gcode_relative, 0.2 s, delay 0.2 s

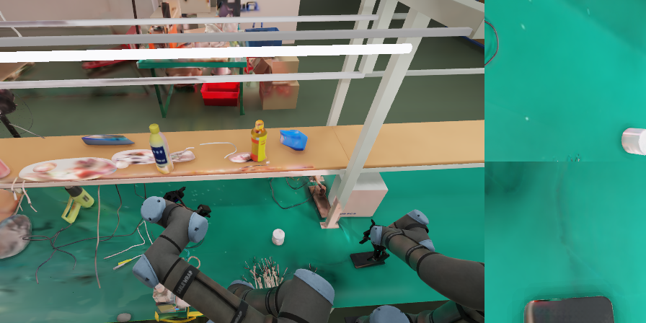R 336 -397 81, -2 49 -87, 100 1 -2, 87. L 353 367 396, 39 -32 -86, 34 -82 46, 87. Camera -226 238 1286, 71 -5 -70, -7 -100 0

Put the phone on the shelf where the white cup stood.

T1 G91 G1 X-0.5 Y-0.6 Z-0.7 A0.0 B0.0 C0.0 S87.6
T2 G91 G1 X0.0 Y0.0 Z0.0 A0.0 B0.0 C0.0 S87.6
